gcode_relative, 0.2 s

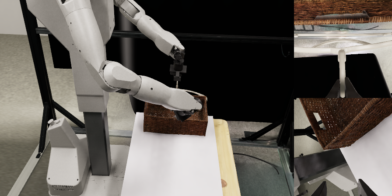R 470 -178 249, -39 63 -67, 51 -45 -73, 34. L 500 217 222, 0 21 -98, -100 8 2, 5. Base. Camera 391 -1547 1277, -4 82 -56, 100 5 0

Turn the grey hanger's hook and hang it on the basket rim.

T1 G91 G1 X4.6 Y-3.3 Z2.7 A0.0 B-0.5 C-0.4 S34.3
T2 G91 G1 X-0.8 Y-2.7 Z-8.0 A-0.2 B0.2 C-0.3 S0.0
